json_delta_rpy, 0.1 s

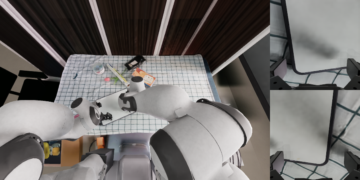R 389 -21 16, -31 2 -95, 45 -88 -16, 85. L 283 203 16, -17 -25 -95, 38 -91 17, 85. Camera 186 -22 865, 40 1 -92, 3 -100 0

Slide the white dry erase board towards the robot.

{}
